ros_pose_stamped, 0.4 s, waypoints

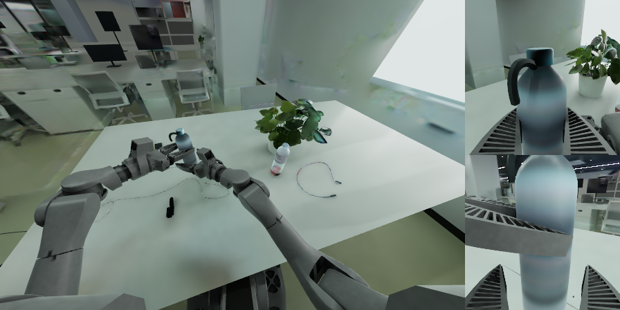R 510 236 155, 62 74 -25, 76 -65 -1, 119. L 510 228 224, 78 -57 -26, -59 -80 0, 66. Base. Camera 58 21 629, 70 -1 -71, -2 -100 0
right_pose: {position: {x: 0.5095, y: 0.2364, z: 0.1548}, orientation: {x: -0.720, y: -0.331, z: -0.552, w: 0.260}}
right_gripper: {position: 0.1187}
left_pose: {position: {x: 0.5105, y: 0.2282, z: 0.2243}, orientation: {x: 0.754, y: -0.249, z: 0.577, w: 0.190}}
left_gripper: {position: 0.0663}
base: {forward: 0.0000, left: 0.0000, turn_left: 0.000}

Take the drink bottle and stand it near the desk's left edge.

right_pose: {position: {x: 0.4538, y: 0.1413, z: 0.1506}, orientation: {x: -0.731, y: -0.307, z: -0.562, w: 0.235}}
right_gripper: {position: 0.1197}
left_pose: {position: {x: 0.5298, y: 0.3770, z: 0.2193}, orientation: {x: 0.777, y: -0.163, z: 0.595, w: 0.126}}
left_gripper: {position: 0.0255}
base: {forward: -0.0001, left: -0.0001, turn_left: 0.000}
